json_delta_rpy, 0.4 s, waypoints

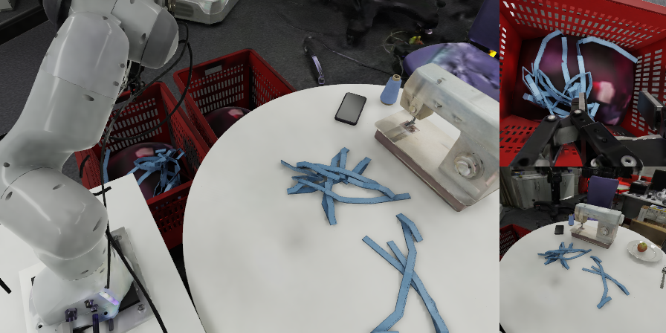R 247 608 78, -35 10 -93, -15 97 16, 56. Camera 144 -432 843, 31 55 -77, 87 -49 0

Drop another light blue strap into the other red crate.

{"arm": {"position": {"x": 95.4, "y": -136.2, "z": 23.7}, "rotation": {"roll": -2.9, "pitch": -2.7, "yaw": -13.0}}}
